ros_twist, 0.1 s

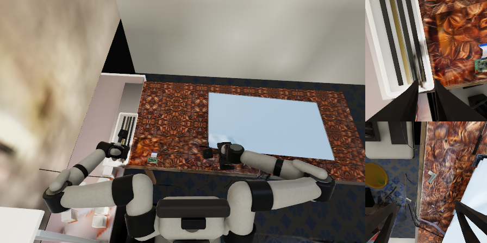R 307 -173 163, 1 1 -100, 100 3 1, 89. L 384 350 96, 38 -6 -93, -25 -97 -4, 23. Camera -94 23 1205, 52 1 -86, 1 -100 -1

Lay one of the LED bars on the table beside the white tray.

right_twist: {linear: {x: 0.000, y: 0.000, z: 0.000}, angular: {x: 0.00, y: 0.00, z: 0.00}}
right_gripper: {position: 0.089}
left_twist: {linear: {x: 0.022, y: 0.042, z: -0.020}, angular: {x: -0.21, y: -0.10, z: 0.37}}
left_gripper: {position: 0.024}
